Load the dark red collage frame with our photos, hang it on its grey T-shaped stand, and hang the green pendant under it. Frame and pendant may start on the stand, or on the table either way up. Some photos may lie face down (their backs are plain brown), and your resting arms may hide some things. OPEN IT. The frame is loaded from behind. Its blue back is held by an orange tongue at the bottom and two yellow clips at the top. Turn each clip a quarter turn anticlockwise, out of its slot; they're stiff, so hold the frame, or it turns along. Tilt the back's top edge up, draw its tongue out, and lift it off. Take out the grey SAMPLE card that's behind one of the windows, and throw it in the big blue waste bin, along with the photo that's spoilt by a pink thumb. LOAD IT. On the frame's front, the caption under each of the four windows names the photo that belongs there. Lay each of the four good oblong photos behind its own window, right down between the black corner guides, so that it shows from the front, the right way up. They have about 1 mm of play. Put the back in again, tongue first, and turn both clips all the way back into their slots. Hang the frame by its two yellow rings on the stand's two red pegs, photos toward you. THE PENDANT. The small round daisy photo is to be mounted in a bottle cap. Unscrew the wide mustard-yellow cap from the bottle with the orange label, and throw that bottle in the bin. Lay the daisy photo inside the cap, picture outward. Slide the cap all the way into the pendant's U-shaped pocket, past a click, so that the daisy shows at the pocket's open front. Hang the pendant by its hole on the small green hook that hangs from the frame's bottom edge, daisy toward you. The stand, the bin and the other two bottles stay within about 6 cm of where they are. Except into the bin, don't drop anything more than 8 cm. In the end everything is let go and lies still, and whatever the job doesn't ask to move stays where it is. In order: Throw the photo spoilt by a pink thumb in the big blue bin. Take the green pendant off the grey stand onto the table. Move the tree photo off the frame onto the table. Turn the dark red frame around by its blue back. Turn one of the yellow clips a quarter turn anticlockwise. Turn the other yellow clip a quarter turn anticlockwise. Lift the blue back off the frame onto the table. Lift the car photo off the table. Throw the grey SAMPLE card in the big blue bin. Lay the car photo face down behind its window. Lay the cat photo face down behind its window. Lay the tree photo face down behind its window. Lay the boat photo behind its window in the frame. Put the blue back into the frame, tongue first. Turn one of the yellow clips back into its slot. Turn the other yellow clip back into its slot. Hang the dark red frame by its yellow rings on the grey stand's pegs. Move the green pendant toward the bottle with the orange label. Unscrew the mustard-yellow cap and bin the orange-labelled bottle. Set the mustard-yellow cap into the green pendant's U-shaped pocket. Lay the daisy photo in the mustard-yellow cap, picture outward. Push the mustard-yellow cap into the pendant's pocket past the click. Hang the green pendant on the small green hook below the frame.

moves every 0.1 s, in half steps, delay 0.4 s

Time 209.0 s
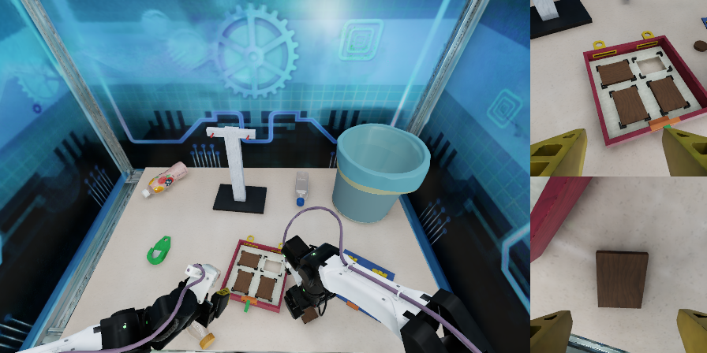C547 R530691307501600499588499547070 L470668313545554571585498448052

L496440504530504476500
L489446502530504476500
L487446501530504476500
L489444499530504476500
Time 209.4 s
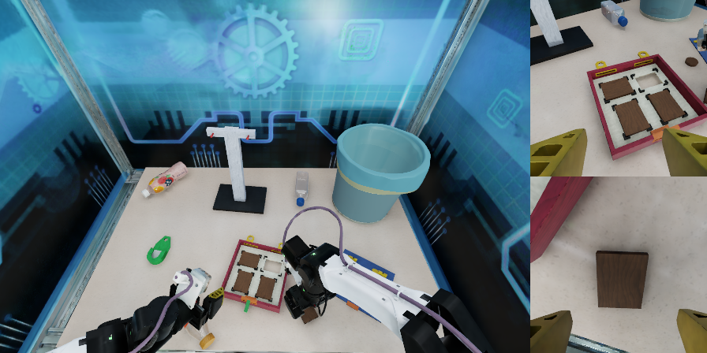C547 R530691307501600499588499547070 L468664312551541576583500444052

L492444500528506477500
L494448500524506479500
L499454499519504480500
L503458497516506482500
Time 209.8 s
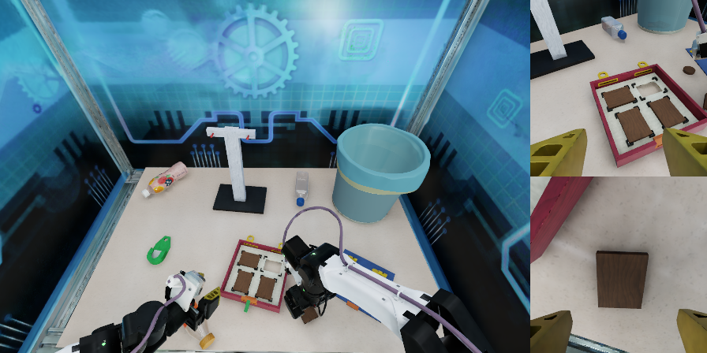C547 R530691307501600499588499547070 L466662312554534577582502443052

L506462497515506484500
L506464497514506482500
L504464496514506482500
L506466497512504484500
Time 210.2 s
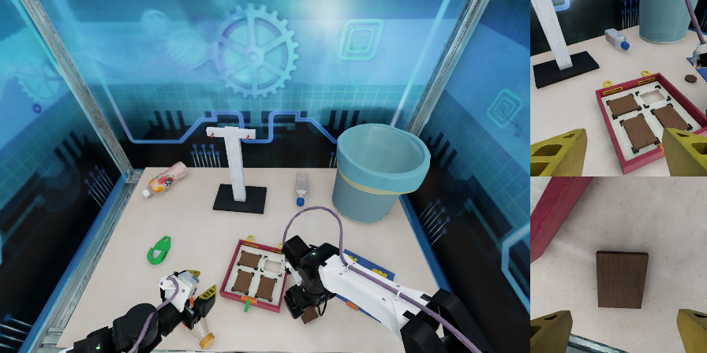C547 R530691307501600499588499547070 L464660313554528579582503443052

L506468500509502486500
L506476500508502490500
L503486500505502493500
L501494499
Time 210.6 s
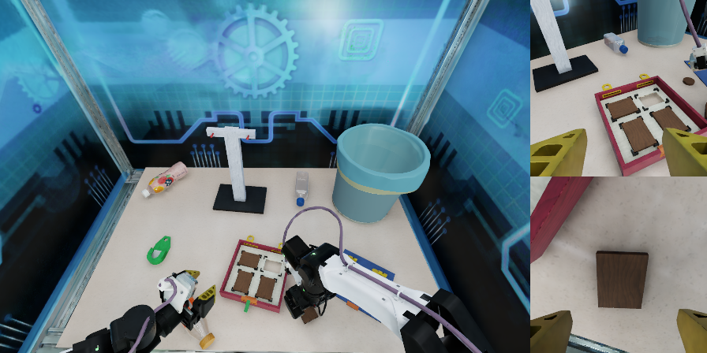C547 R530691307501600499588499547070 L464659312556525579581503442052

hold
hold
hold
L500504500
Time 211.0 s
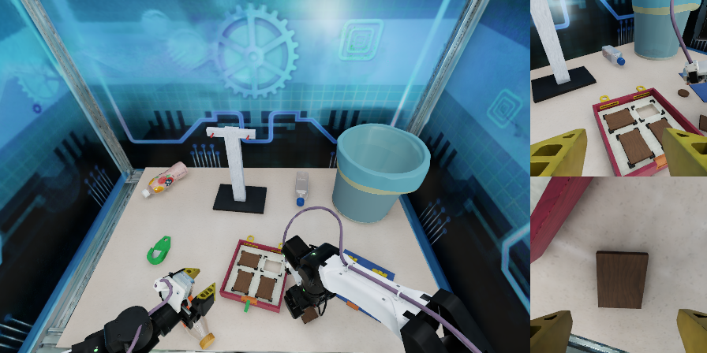C547 R530691307501600499588499547070 L465655312558518579581501441052

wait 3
R497518503506504503500
R493532504510510505500
R493536504511510506500
R497538503507510505500
R497534506506510503500
R497534506504508502500
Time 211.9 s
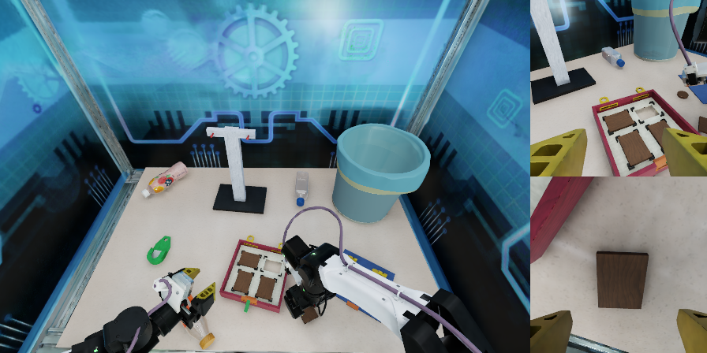C547 R530692307500600501588500547070 L465655312558518579581501441052

R500530503503508500500
R503528500503506500500
R504526499501506499500
R506530495
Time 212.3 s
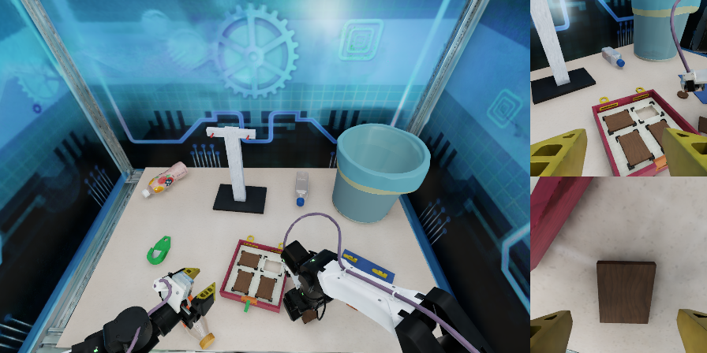C547 R529696307499600502590500545070 L465655312558518579581501441052

R507532493497504497500
R507528493
R504520496
R504514496
